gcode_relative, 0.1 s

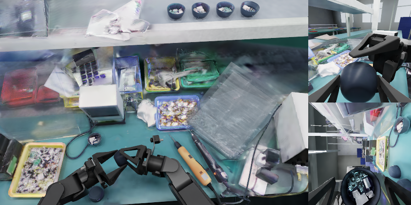R 386 99 175, 34 94 -1, 0 -1 -100, 82. L 373 118 178, 50 -87 0, -87 -50 0, 59. Camera 111 13 940, 54 -4 -84, -7 -100 0

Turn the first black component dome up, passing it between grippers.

T1 G91 G1 X2.0 Y-4.4 Z0.5 A-0.1 B-0.1 C-0.1 S82.4
T2 G91 G1 X-2.1 Y2.5 Z-0.5 A0.0 B0.0 C0.0 S47.3
